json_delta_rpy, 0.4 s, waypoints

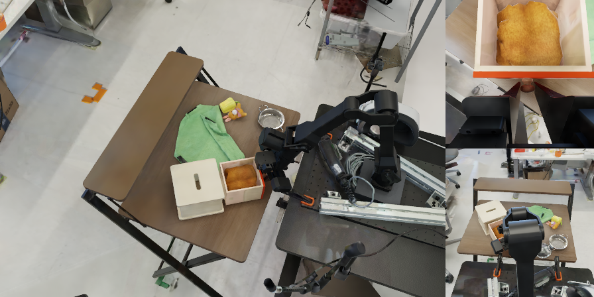R 357 115 54, 35 25 -90, 57 -82 0, 19. Camera 214 801 1297, 21 -50 -84, -92 -39 0

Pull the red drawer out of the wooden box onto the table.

{"arm": {"position": {"x": -15.5, "y": -10.0, "z": -7.0}, "rotation": {"roll": 0.1, "pitch": -0.6, "yaw": 0.4}, "grip": 0.12}}
